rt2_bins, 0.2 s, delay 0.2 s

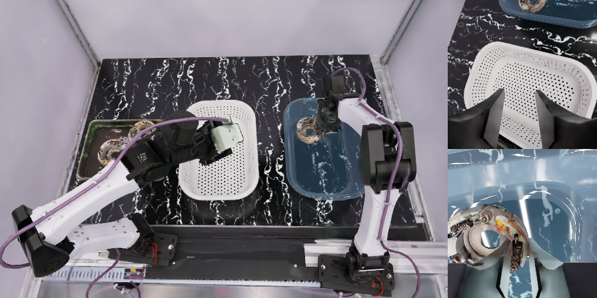R 456 -219 28, 42 -1 -91, -5 -100 -1, 21. L 238 86 263, 59 -65 -49, -81 -45 -37, 40. Camera -161 -2 973, 47 10 -88, 13 -99 -4

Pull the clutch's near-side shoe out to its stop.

0 124 127 133 126 132 128 255 128 128 128 128 128 128 134
